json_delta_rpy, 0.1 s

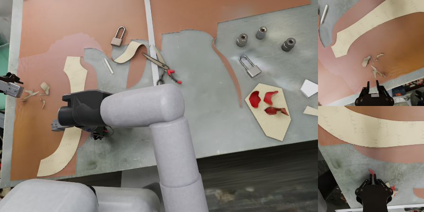R 287 134 17, 0 0 -100, 100 0 0, 6. L 464 517 79, 19 1 -98, -92 35 -18, 25. Camera 148 -206 852, 28 14 -95, 4 -99 -13

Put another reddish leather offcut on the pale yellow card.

{"right": {"position": {"x": 0.2, "y": -1.0, "z": 4.5}, "rotation": {"roll": -0.2, "pitch": -0.3, "yaw": 0.0}, "grip": 0.00}, "left": {"grip": 0.36}}
